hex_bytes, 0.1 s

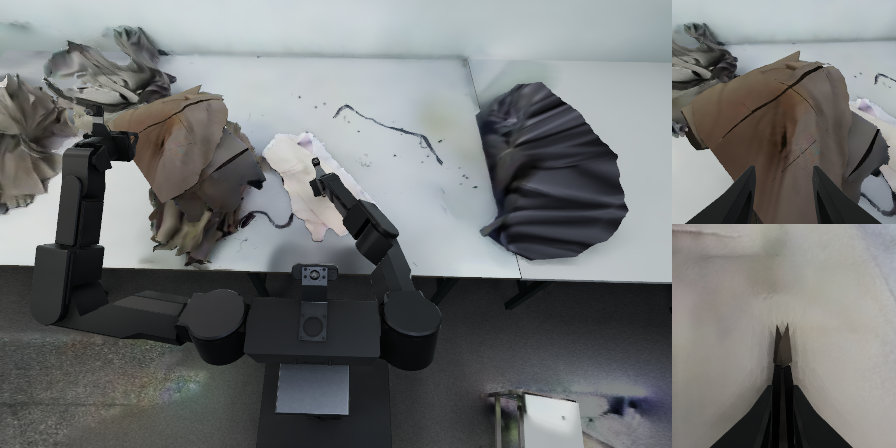R -63 1164 841, -26 81 52, 89 0 45, 13. L -546 695 662, 6 46 88, 100 0 -7, 38. Camera 1194, 0 87 50, 100 0 0

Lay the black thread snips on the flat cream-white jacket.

80A8037FB800800800FFF800800800800800800987
